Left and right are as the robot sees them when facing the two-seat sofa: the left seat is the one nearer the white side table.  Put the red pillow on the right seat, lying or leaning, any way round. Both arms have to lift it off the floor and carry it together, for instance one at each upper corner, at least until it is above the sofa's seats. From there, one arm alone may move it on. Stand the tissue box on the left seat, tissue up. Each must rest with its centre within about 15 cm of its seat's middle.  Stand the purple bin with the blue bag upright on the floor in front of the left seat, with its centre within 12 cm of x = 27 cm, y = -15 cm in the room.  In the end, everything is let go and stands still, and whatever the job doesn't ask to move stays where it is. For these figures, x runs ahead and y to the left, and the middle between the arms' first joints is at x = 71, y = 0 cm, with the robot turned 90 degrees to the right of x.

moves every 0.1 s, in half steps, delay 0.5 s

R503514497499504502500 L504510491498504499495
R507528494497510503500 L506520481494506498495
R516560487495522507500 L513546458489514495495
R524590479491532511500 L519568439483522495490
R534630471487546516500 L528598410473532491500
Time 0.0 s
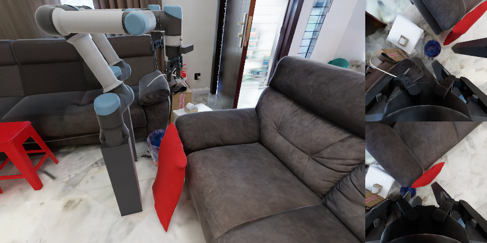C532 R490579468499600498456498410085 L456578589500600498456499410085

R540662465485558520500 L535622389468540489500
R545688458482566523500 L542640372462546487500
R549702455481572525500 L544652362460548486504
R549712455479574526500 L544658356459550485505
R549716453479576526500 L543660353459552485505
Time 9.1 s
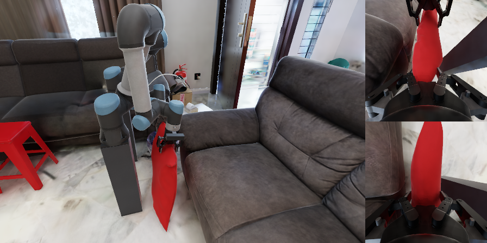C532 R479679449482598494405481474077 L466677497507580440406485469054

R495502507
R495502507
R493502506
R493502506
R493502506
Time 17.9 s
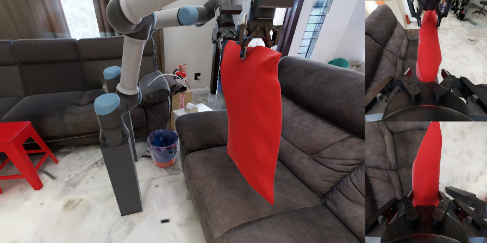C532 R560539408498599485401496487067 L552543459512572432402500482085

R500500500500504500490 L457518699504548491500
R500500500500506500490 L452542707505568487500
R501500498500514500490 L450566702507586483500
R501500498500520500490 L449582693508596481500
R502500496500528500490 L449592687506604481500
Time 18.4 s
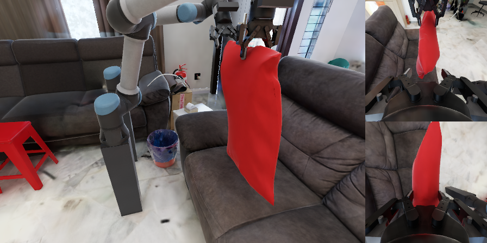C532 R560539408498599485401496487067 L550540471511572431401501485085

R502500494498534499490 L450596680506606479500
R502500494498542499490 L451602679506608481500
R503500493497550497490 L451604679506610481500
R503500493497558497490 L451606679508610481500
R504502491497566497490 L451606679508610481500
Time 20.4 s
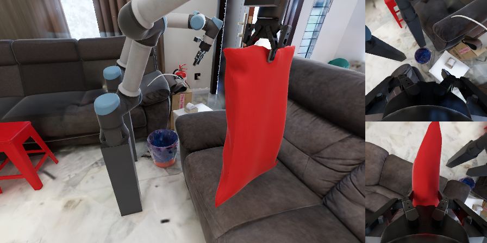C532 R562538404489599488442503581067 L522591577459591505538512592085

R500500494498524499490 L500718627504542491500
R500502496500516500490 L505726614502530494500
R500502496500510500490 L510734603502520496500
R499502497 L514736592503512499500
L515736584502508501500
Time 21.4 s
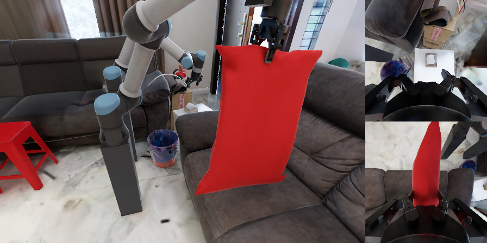C532 R563538403486599491474505597066 L522649619483594529585500553085

L499554519
L497532514
L496520509
L495514507
L495510507
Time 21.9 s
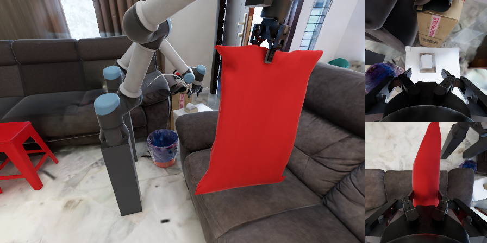C532 R563538402486599491475505597066 L524676627483594529586500551085

L496508505
L497506503
L497504501
hold
hold
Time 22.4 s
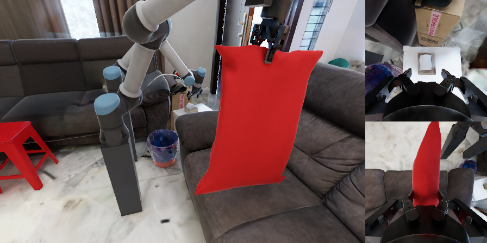C532 R563538402486599491475505597066 L524680629483594529586500551085

hold
hold
R505504487 L498506504
R510506476496500498490 L494514508
R522512451493500497490 L491530518
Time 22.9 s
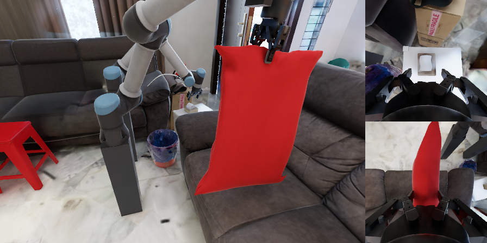C532 R563539402486599491475505597066 L524682629482594529586500552085

R531516429489500495490 L486544524
R541520411487500495490 L479564535
R547524402487500495490 L475578544
R550528404489500495490 L475580546
R553530407492500494490 L475580544
R555530412492500494490 L479566537
R558532418492500493490 L482554529
R552534426495500491490 L487536521
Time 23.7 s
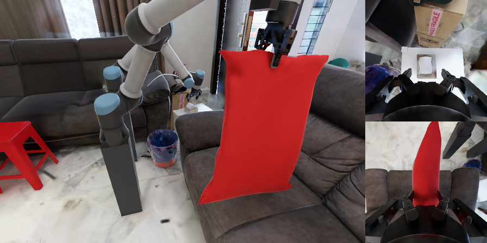C532 R566541395487598488475508596066 L522686632482594529586500552085

R545536437495498491490 L492522514
R536542450496498488490 L495512507
R528546464495498487490 L498506504
R516548487493498486490
R505544509491498485490
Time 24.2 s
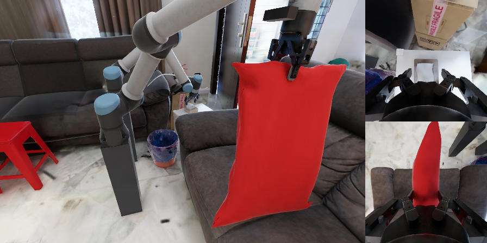C532 R574546382489598484475513596066 L519697638482594529586500552085

R491538544486498488490
R480534576481498488490
R470536609474500489490
R463544632470500490490
R459554647466500488490
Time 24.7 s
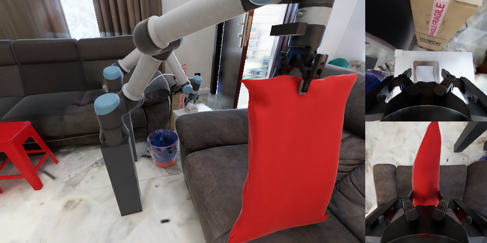C532 R579555375495598481475517595066 L518700639482594529586500552085

R456562655463500489490
R455570657463500489490
R453574656461500489490
R455582652461500489490
R456586650461500489490
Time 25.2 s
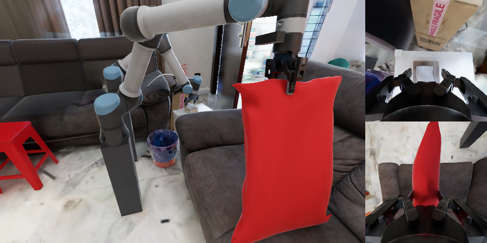C532 R576560387500596471475528593066 L518699639482594529586500552085

R457592647461500489490
R459596643462500487490
R458600639460500486490
R460604635460500486490
R461608631460500486490
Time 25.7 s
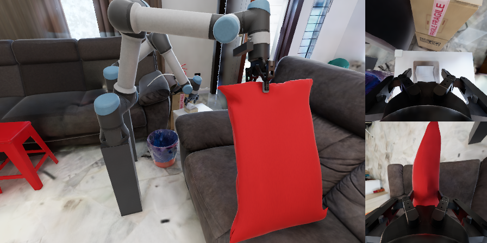C532 R570571410505588453477547585065 L518699639482594529586500552085

R463614627460500488490
R465622622460500488490
R467628618460500488490
R469636606458498487490
R473642597458498487490
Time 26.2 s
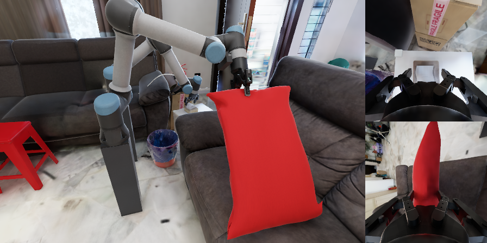C532 R564586432509576436480564574065 L518699639482594529586500552085

R484648554459498485490
R496652516460498486490
R512636460466496488490
R523622417470496490490
R534596380477496493490
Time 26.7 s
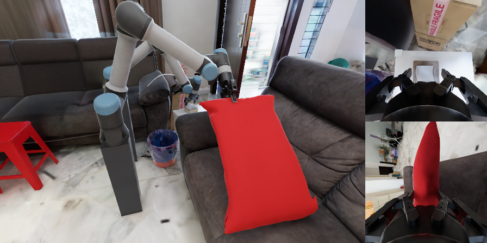C532 R559605450513561422484579559064 L518699639482594529586500552085

R542576355485498494490
R546556341489498495490
R549544332493498497490
R551538328
R553534327
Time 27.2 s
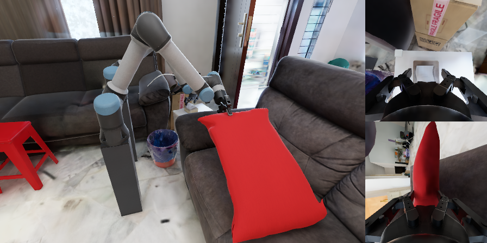C532 R560628449519543412489590541063 L518699639482594529586500552085

R553538327
R553542327496500498490
R552554331494500498490
R551564333493500497490
R548576340491500496490
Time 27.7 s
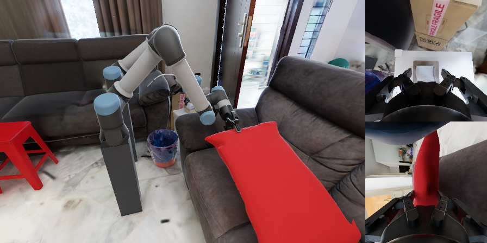C532 R567636427520539410490592537062 L518699639482594529586500552085

R546586346489500495490
R539588363489500495490
R536588376489500495490
R527574403491500496490
R520562424493500497490
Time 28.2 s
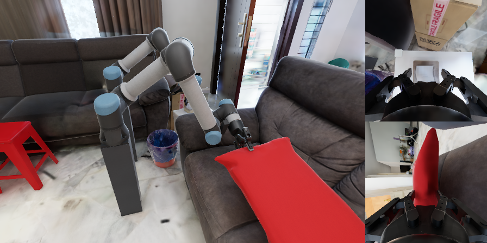C532 R576644400521536409490593535060 L518699639482594529586500552085

R514542450
R508526469
R505516483
R502508490
R500506494
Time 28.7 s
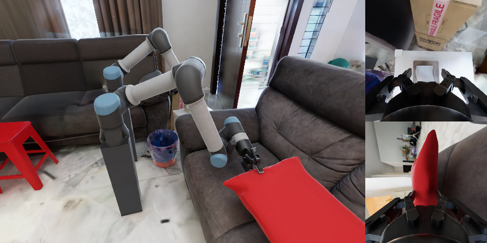C532 R581656382522531407492595530058 L518699639482594529586500552085

R500504494
R502504496
R502502496
hold
hold
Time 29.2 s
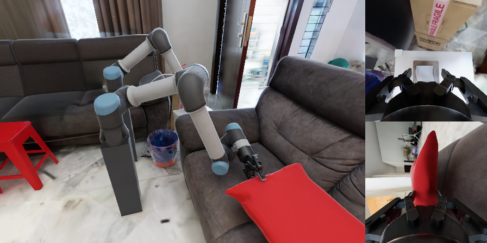C532 R582659378522529407493596528058 L518699639482594529586500552085

hold
hold
hold
R499500502500500500527 L498504495500496500500
R499500502500500500527 L497510490500494500500
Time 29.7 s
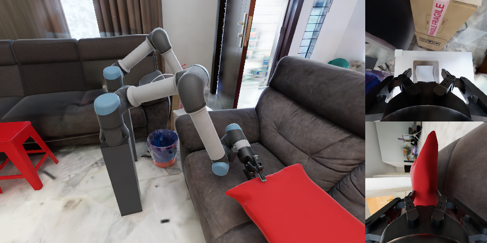C532 R582659377522529407493596529058 L518699639482594529586500552085

R499500502500500500527 L497508490
R499500502500500500527 L497508492
R496496516500500500522 L498516495
R492492531500500500507 L497522497
R484484560 L497530497
R478474586 L499534497
R473462608506498507460 L501536498
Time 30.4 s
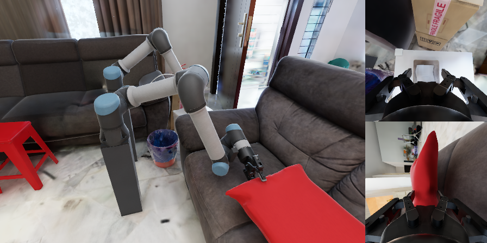C532 R582659377522529407493596529070 L518699639482594529585500553085

R470454620512498513460 L501538498
R475446615529494534460 L501538498
R478438608547492554490 L501538498
R480434596563490573460 L501530498
R478430586575488587460 L499522497
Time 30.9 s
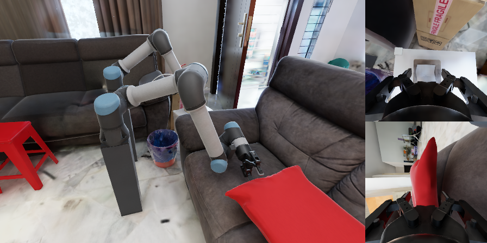C532 R580659383521530407492595529084 L518702638482594529584500554085

R475428583582488594460 L499514497
R473424582588488601460 L499510497
R472420579594484603466 L499508497
R474414578599482606480 L499506497
R479422567607466592493 L499506497
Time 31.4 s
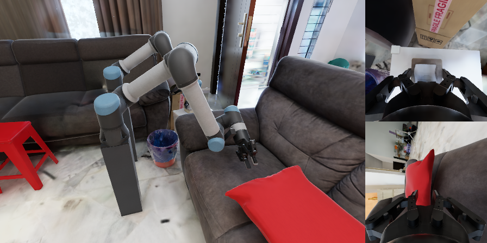C532 R578652399516549415472585544044 L518707638482594529584500554085

R484430554613452577500 L498504499
R493448534617438546500
R502466512616430517500
R510484496615428493500
R517496485615426478499
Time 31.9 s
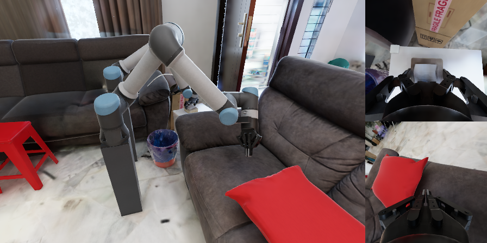C532 R576645409490580441438541567003 L518708638482594529584500554085

R522502479614428471499
R522504477613428466499
R521508474611430466499
R520510472611430466499
R518510473604436467499
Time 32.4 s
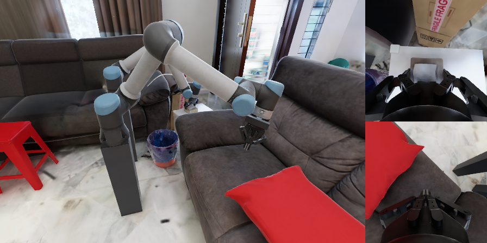C532 R574641413478597492415485550001 L518709638482594529584500554085

R517508475595442470499
R513506479577456475499
R511504483560466481499
R507504488539478488499
R505502493523486492499
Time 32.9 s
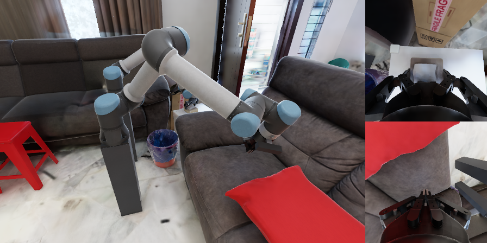C532 R577643410484587547401483498001 L518709638482594529584500554085

R504502495513492495499
R503500497506496496499
hold
hold
hold
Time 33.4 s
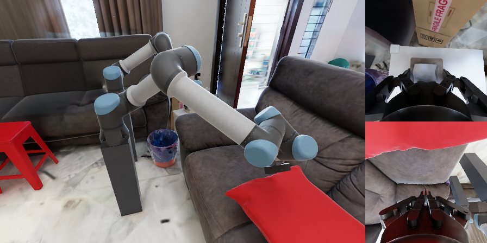C532 R578643408481569570403497476001 L518709638482594529584500554085

hold
hold
hold
L503500499500500500460
L503500499500500500460
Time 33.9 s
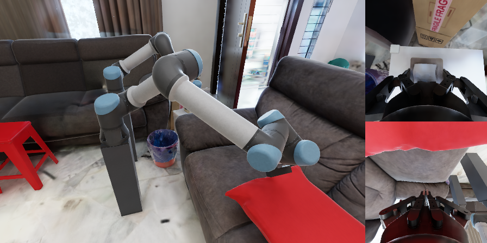C532 R578643407480566572404500474001 L518709638482594529584500554085

L503500499500500500460
hold
L500502500500500500460
L500502500499500502460
L500502500500500500460
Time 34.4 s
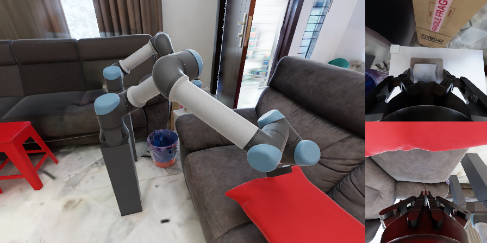C532 R578643407480567572404500474001 L518709638482594529584500554085

hold
hold
hold
hold
hold
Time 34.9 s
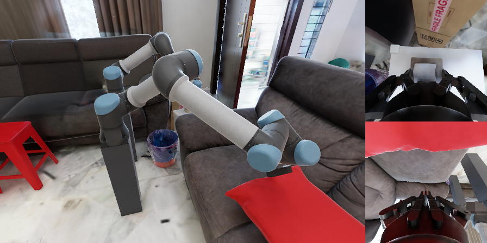C532 R578644407480567572404500474001 L518708638482594529584500554077

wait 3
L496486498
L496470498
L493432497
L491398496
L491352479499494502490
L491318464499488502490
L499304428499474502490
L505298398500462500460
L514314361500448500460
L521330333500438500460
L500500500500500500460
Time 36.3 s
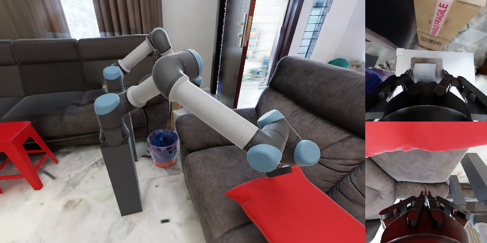C532 R578644407480567572404500474001 L518696638482594529584500554079

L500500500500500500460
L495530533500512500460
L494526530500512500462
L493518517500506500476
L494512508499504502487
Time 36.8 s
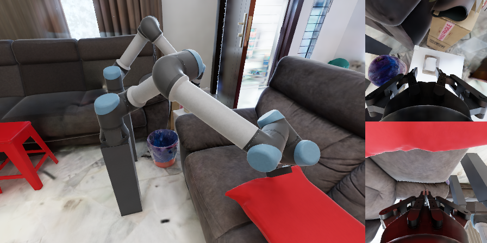C532 R578644407480567572404500474001 L519667620475594523569500572045

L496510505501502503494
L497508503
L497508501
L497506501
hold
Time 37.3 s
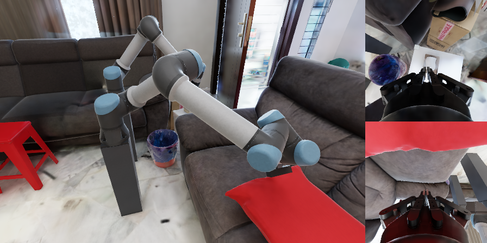C532 R578643407480567572404500474001 L519669624478594524573500568001

hold
hold
hold
hold
L501506503499502497540
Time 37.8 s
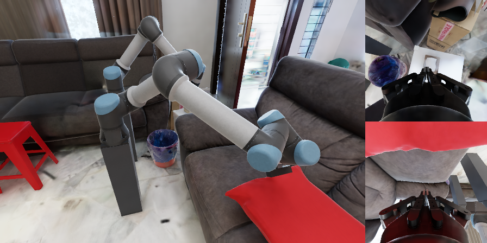C532 R578643407480567572404500474001 L518671625476594525573500568001

L501516507499502497540
L500538515500508500540
L496558524500510500540
L493584538500516500540
L491606548500520500540
L490620556500522500540
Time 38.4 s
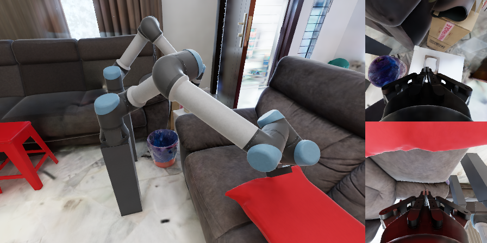C532 R578643407480567572404500474001 L519671625477594525574500568001

L488630560500524500540
L488624556501524503531
L490614552501522503518
L491592542502518501505
L495572534500514500500
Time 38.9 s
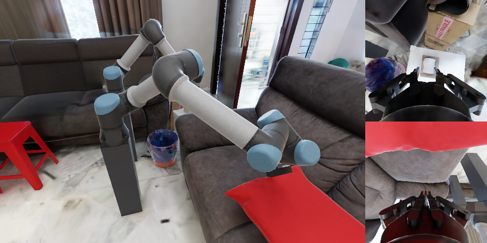C532 R578643407480567572404500474001 L519682629479594527578500562053

L495548524500510500500
L498528516
L498516510
L500508506
L498504504
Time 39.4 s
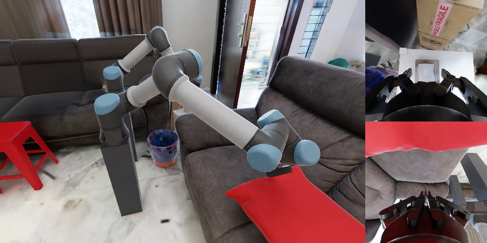C532 R578643407480567572404500474001 L517698636481594529584501554084

hold
hold
hold
hold
hold
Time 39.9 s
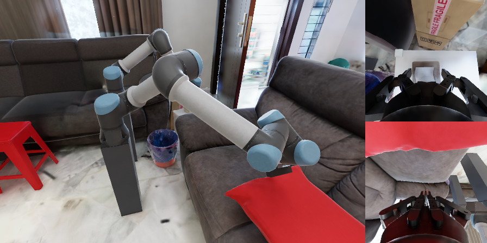C532 R578643407480567572404500474001 L517702638482594530586501551085

hold
L499500491500496500500
L502500484499492497500
L502500484499492497500
L502498486499494497500
L503506488
L503512493
L505518493
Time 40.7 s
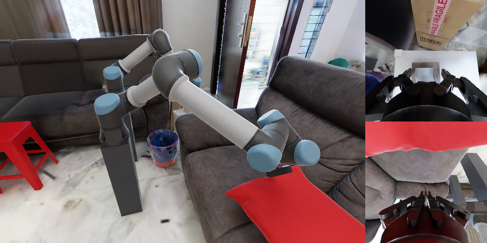C532 R578643407480567572404500474001 L517702639482594530586500551085

L504524495
L504528495
L504530495
L504532495
L504532495
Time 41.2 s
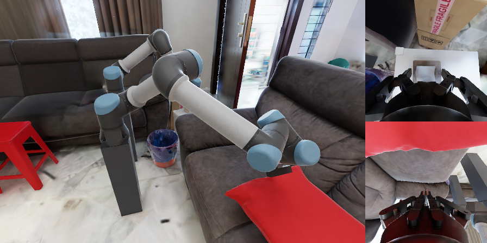C532 R578643407480567572404500474001 L517703637482594529585500553085

L504526495
L502518494
L502512494
L502506494
L502504494
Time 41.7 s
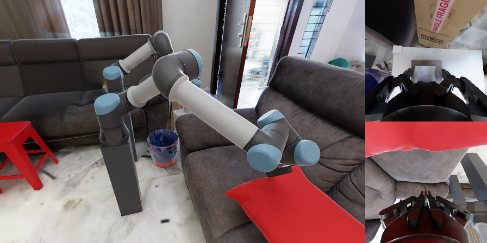C532 R578643407480567572404500474001 L517707637482594529585500553085

L502502496
L502502496
L503502497
hold
hold
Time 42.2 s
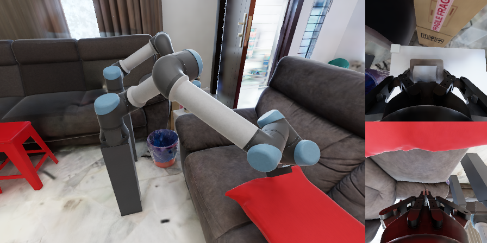C532 R578643407480567572404500474001 L517710637482594529584500553085

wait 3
L497498501500500500460
L497498501500500500460
L497498501500500500460
hold
L498496499500500500460
